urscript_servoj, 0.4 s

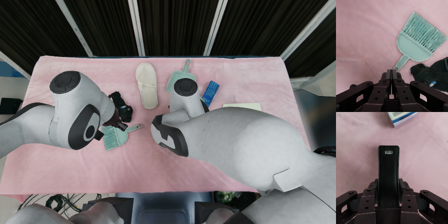R joints 50 10 -23 -145 8 155 27, 420 -50 72, 2 0 -100, -79 -61 -1, 27. L joints -26 -26 20 -162 2 138 158, 354 182 184, 1 -14 -99, 52 85 -11, 1. Camera 147 -9 856, 38 1 -93, 5 -100 1
servoj([0.8681, 0.1727, -0.4029, -2.5313, 0.1426, 2.6984, 0.4710]) # right
rq_move(174) # right
servoj([-0.4569, -0.4598, 0.3558, -2.8203, 0.0265, 2.4130, 2.7535]) # left
rq_move(251) # left

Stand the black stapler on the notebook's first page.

servoj([0.8338, -0.0322, -0.5005, -2.6546, -0.0382, 2.6247, 0.5822]) # right
rq_move(210) # right
rq_move(254) # left
